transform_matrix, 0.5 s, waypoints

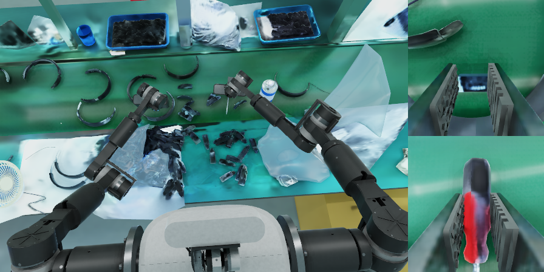R 756 -154 32, 57 -11 -82, -17 -99 1, 18. L 678 205 32, 26 -2 -97, -7 -100 0, 22. Camera 7 18 1251, 38 -2 -92, -7 -100 0
right matrix: 0.805 -0.169 0.569 0.756 -0.132 -0.986 -0.106 -0.154 0.578 0.010 -0.816 0.032; gripper: 0.018
left matrix: 0.964 -0.073 0.255 0.678 -0.070 -0.997 -0.020 0.205 0.256 0.001 -0.967 0.032; gripper: 0.022

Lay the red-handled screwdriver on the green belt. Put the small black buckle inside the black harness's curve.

right matrix: 0.808 -0.170 0.565 0.754 -0.132 -0.985 -0.107 -0.154 0.575 0.012 -0.818 0.016; gripper: 0.005
left matrix: 0.966 -0.075 0.247 0.674 -0.073 -0.997 -0.018 0.204 0.248 -0.001 -0.969 0.015; gripper: 0.009
